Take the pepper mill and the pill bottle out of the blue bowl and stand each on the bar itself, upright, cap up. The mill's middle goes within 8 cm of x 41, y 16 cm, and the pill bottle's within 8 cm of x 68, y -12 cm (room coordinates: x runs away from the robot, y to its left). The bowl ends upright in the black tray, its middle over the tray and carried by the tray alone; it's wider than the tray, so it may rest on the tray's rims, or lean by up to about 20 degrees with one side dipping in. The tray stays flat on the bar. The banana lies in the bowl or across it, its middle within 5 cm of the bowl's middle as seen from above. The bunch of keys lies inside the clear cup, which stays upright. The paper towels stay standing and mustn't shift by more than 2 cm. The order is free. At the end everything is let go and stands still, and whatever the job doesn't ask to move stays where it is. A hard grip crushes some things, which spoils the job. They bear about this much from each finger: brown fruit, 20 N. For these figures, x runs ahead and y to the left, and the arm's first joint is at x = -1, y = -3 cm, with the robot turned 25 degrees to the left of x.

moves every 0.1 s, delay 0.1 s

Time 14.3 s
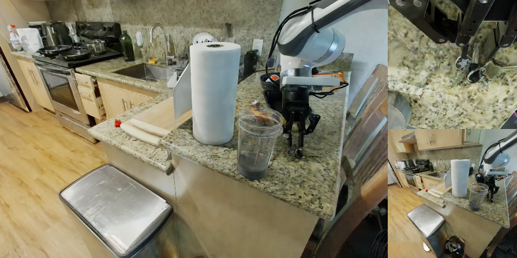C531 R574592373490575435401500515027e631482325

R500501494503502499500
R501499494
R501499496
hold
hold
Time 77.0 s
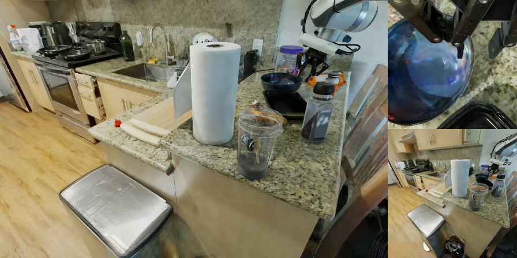C531 R619576472483597517436476573035e636492341

R496518507
R496516507503501500500
R496512506503501500500
R496510506503501501500
R496509505503501501500
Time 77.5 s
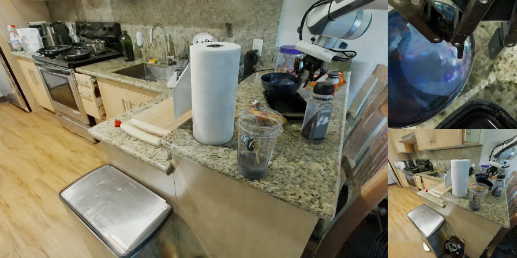C531 R619581473484597517435477573035e634494343

R496509505503501501500
R496510505503501501500
R496510505
R497507504
R497504504
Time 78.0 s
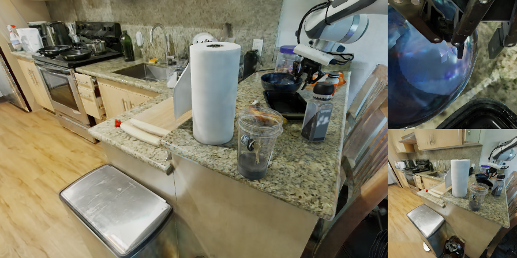C531 R618584473484597517436476573035e634496344

R498502503
R498501503
R498501503
R498501503
R498502502
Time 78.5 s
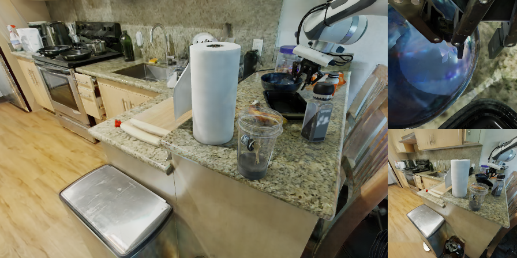C531 R618584474484597519436475573035e634496344

R500502500
R501501499
R502500498
R501499498
R500498498
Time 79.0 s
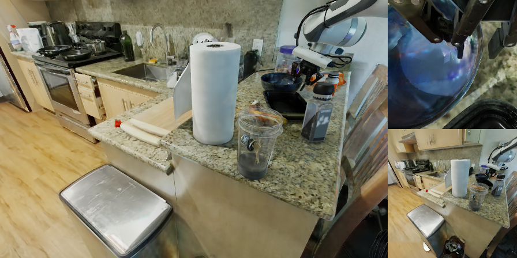C531 R618585475483597520436474573035e634496344

R499497498
R499497498
R499497498
R500498498
R500499498
R501500498
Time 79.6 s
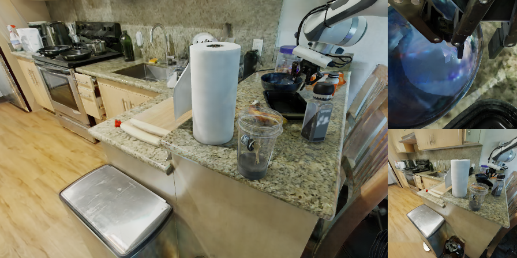C531 R618585475483596520437474573035e634496344

hold
hold
hold
hold
hold
R500500500500500500465
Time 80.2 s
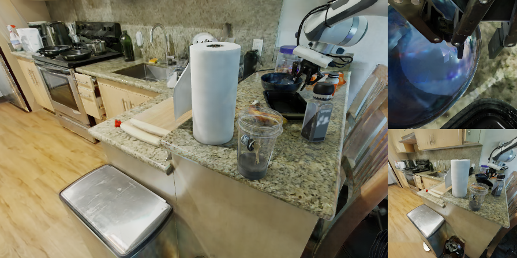C531 R618585474483596520437474573035e634495344

R500500500500500500465
R500500500500500500468
R500500500500500500478
R500500500500500500488
R500500500500500500493
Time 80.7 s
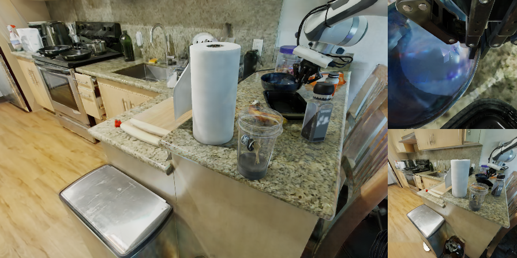C531 R618585474483596520437474573007e634495344

R500500500500500500493
R500500500500500500493
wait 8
R500486501
R500472501
R500453502
R501437504
R501430498500497499493
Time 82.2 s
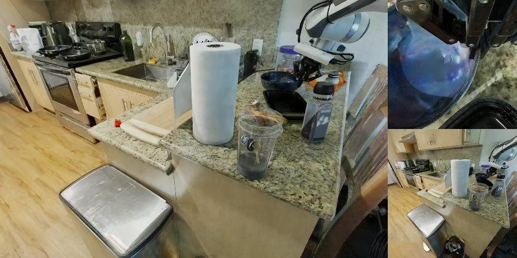C531 R617579473482596519436474572007e635493342

R500430491500494499493
R497449477500489498493
R495468466501485498493
R493483461501484498493
R491492453500483498493
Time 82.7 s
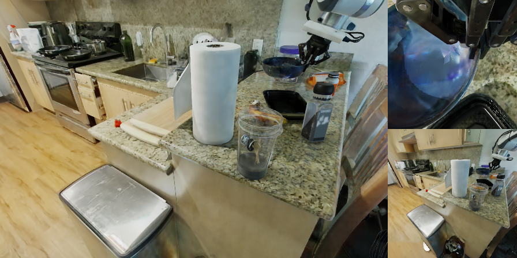C531 R616563466479596516427473563007e638487336

R490494450501482499493
R491492452502482499493
R492495454503485499493
R494497459503488499493
R495500465504491499493
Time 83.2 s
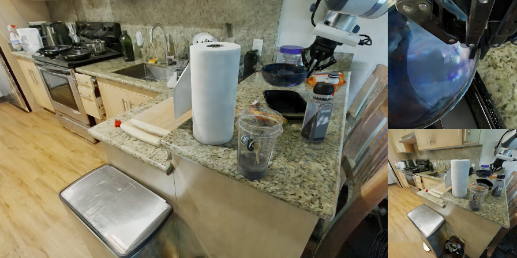C531 R611566449476597509415475546007e641479326

R496500471504492499493
R499498481504495499493
R500497487503497499493
R501497493504499499493
R501497496504500499493
